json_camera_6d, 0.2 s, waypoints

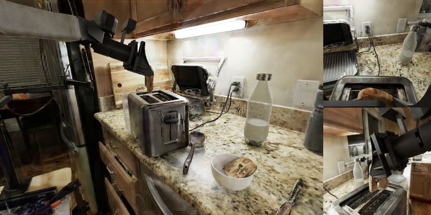R -52 -122 585, 86 19 47, 42 25 -87, 58. Camera 341, -3 -95 -30
{"arm": {"position": [-0.052, -0.122, 0.585], "rotation": [0.286, -0.949, -0.134, 0.416, 0.249, -0.874], "gripper": 0.058}}

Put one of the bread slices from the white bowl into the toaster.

{"arm": {"position": [-0.053, -0.121, 0.584], "rotation": [0.283, -0.948, -0.149, 0.402, 0.258, -0.878], "gripper": 0.056}}
